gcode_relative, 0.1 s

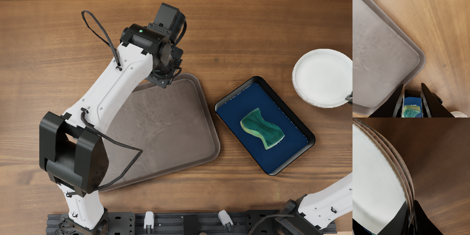R 332 -466 88, 29 21 -93, -69 -63 -35, 7. L 395 50 160, 24 -14 -96, 84 -47 27, 22. Camera 32 24 890, 30 1 -95, -2 -100 -1

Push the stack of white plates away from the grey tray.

T1 G91 G1 X-0.3 Y0.3 Z-7.2 A0.1 B0.2 C0.0 S3.3
T2 G91 G1 X0.0 Y0.0 Z0.0 A0.0 B0.0 C0.0 S22.7
